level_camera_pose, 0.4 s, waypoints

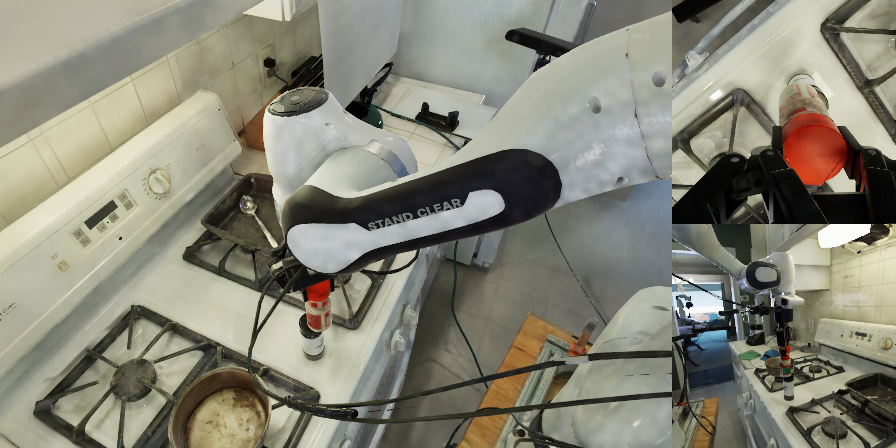R -31 580 419, 3 100 0, -91 3 -42, 44. Camera 783, 0 71 70, 100 0 0
R492645355503600500409503458044

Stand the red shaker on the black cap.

R489642355500600500408500460005
